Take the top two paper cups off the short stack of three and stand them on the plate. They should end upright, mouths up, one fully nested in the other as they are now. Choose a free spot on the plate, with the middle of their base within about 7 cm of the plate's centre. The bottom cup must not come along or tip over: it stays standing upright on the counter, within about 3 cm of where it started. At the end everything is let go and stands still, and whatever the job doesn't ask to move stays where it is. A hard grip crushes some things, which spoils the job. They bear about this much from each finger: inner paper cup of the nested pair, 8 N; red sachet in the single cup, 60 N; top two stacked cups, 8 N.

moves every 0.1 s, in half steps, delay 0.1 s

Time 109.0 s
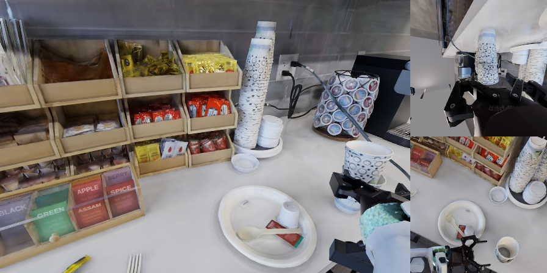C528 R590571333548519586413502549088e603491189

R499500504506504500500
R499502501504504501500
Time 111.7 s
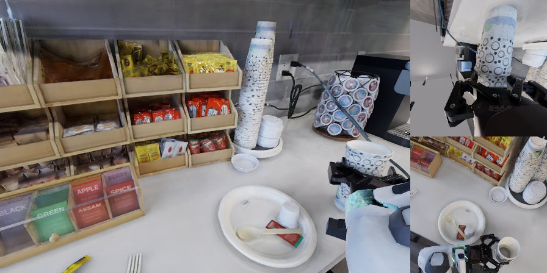C528 R600572349552505585415510552088e590509195

R498498523497494497494
R495496517499494499494
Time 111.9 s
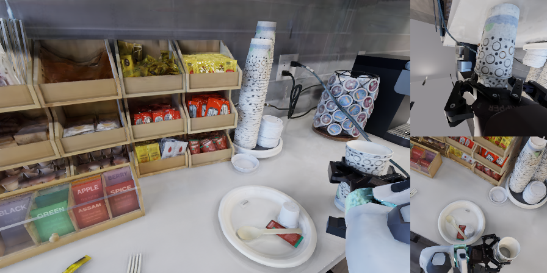C528 R601572351552505585415510552087e590509196

R493496513499494499500
R491496510499492499500
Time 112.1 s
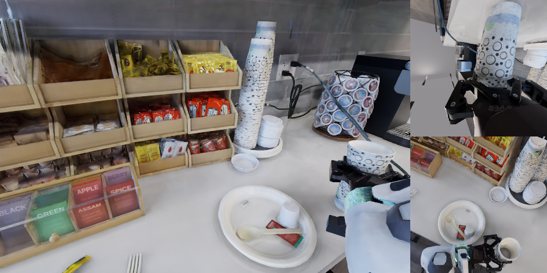C528 R601572351553504585415510552082e589510197

R491496510499492499500
R492496509499494499500
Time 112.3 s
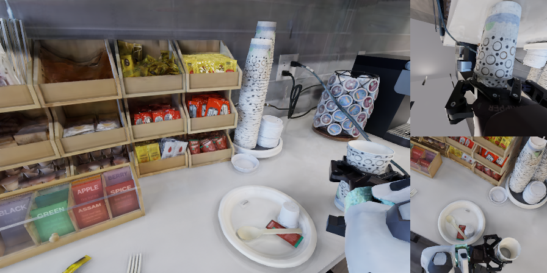C528 R601573351552504585415510551082e589510197

R496494507
R499494507
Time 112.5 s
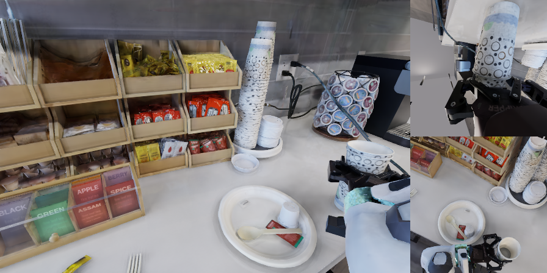C528 R600572352551504586414511550082e589510197

R502496504
hold
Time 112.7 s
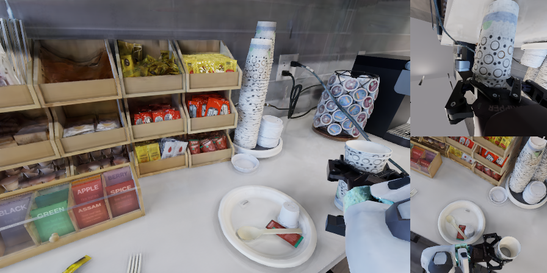C528 R600572352550504586414511550082e589510197

R504500498
R503502497
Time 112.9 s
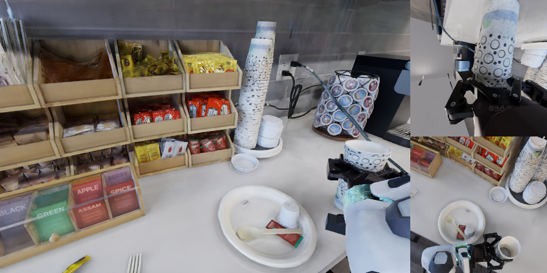C528 R600572353550504586414511549082e589510197

hold
hold
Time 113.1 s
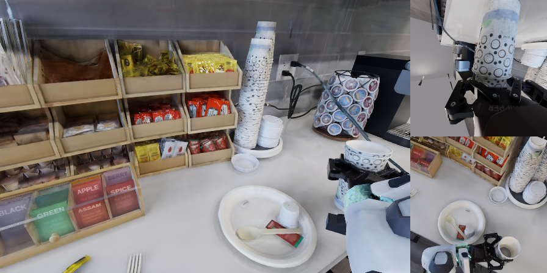C528 R600572353550504586414511549082e589510197

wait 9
R500494497504500498500
R500486497510500495500
R501472496514500494500
R503458497518500492500
